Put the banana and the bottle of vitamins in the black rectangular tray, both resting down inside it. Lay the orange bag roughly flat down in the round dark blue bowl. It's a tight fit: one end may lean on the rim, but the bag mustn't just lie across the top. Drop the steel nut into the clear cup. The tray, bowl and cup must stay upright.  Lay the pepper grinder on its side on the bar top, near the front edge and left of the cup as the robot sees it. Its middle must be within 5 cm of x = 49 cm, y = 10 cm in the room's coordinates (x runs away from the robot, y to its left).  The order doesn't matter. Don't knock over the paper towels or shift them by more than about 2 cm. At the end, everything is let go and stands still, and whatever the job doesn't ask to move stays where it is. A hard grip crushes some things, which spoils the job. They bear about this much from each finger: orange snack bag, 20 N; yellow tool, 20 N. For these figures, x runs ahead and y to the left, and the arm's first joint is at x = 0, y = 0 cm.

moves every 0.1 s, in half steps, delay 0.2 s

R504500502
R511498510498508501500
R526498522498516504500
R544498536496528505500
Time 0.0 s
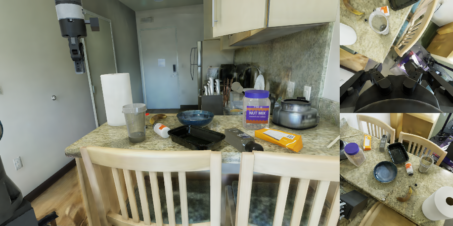C515 R424508411500600499533499406085

R564500552495540508500
R582504566494550509500
R601510580492560510500
R617520594490568511500
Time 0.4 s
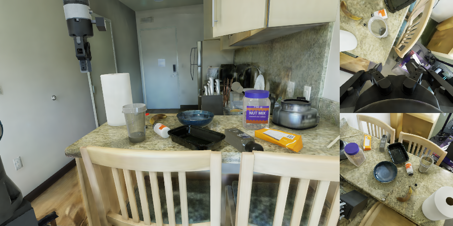C515 R428507415499600498523498403085

R631534604489576512500
R642550611486582511500
R651568617483586511500
R655586620481588512500
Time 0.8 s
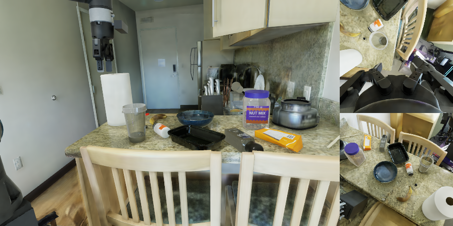C515 R442509426493600496496495400085

R655602620480590510500
R651618617479590508500
R645632612478588510500
R635642604477584508500
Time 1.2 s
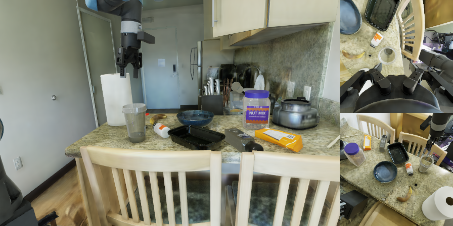C515 R460518440487599492461487409085

R624646594477578508500
R610644584478572507500
R596638572480564506500
R578624559482554505500
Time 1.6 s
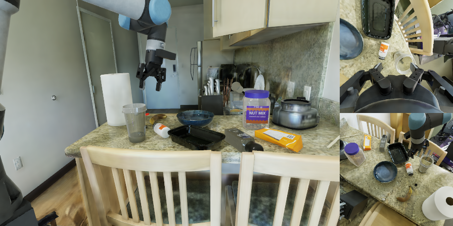C515 R477533453480597489433478429085

R561606547485544502500
R542580532489532502500
R526554519492522503500
R514532510496512500500
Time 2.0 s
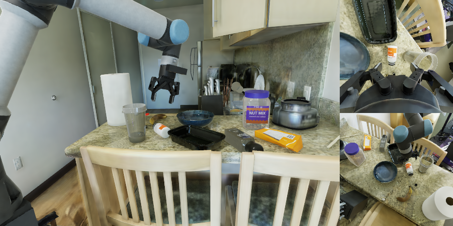C515 R488549461475596487418472450085

R508518505498506501500
R504510502
R503506501
R502506499
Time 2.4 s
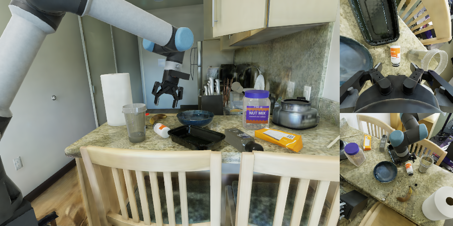C515 R489552462474596486416471455085

R502504499
hold
hold
hold
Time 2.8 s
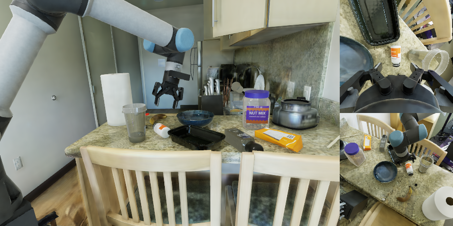C515 R489553462474596486416471455085

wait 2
R493522497500498500500
R484566489500492500500
R477586486500488500500
R479578485498490501500
R482558490498492501500
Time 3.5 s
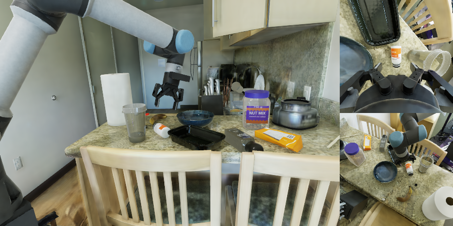C515 R489557462474596486416471454085

R486536493
R491520496
R492512498
R493508497
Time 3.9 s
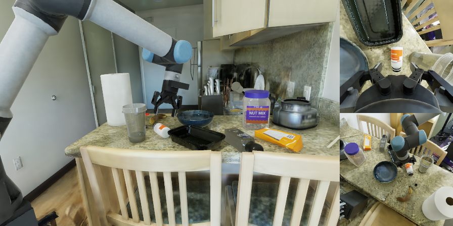C515 R488563461475596485417471452085

R494504499
R494502499
hold
hold
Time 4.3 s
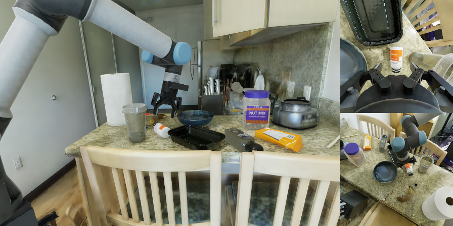C515 R487564461474596485418470451085

hold
hold
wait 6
R499510498500500500479
R496520498500502500479
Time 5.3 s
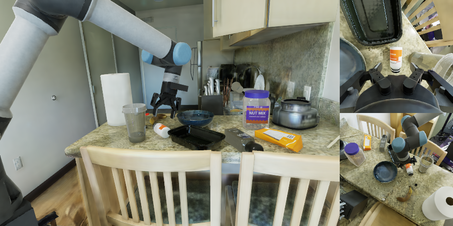C515 R487564460474595485418470451085

R494532494500502500479
R491542494
R491542494500502500494
R488546493
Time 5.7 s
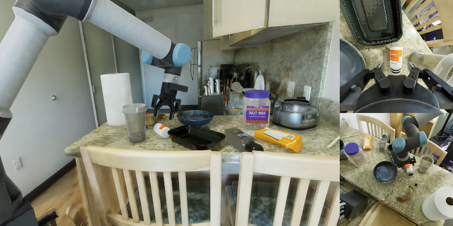C515 R486566460475595485418470452067

R488548493
R487552491
R487554491
R487548491
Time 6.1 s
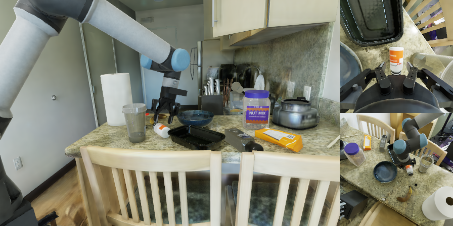C515 R485570460475596485417471452064

R488540493
R490534495
R492528495
R493522497
